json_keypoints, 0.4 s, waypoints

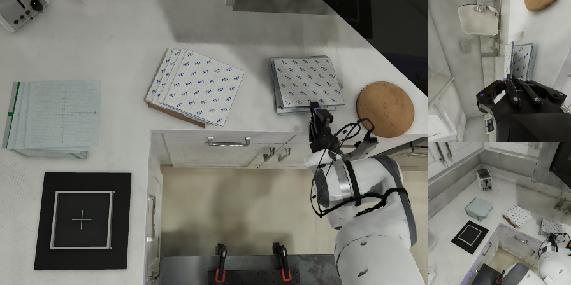R 619 -158 82, 97 4 -26, -26 -1 -97, 6. Camera 299 193 990, 23 -7 -97, -2 -100 6
{"arm": {"points": [503.1, -163.9, 112.4, 622.3, -158.3, 94.4, 615.5, -158.6, 68.8]}}

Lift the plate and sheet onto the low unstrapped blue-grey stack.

{"arm": {"points": [535.6, -165.2, 134.0, 640.8, -159.3, 72.7, 613.5, -161.0, 40.4]}}
